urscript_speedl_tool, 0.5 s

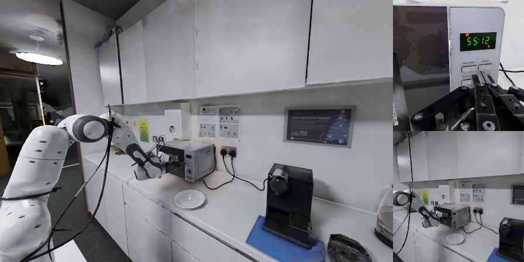R -94 375 1024, 81 1 59, 59 1 -81, 0. Camera 540, 0 13 99, 100 2 0

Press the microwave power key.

speedl(in_tool([-0.001, 0.000, 0.000, 0.00, 0.00, 0.00]), a=5)
rq_move(255)
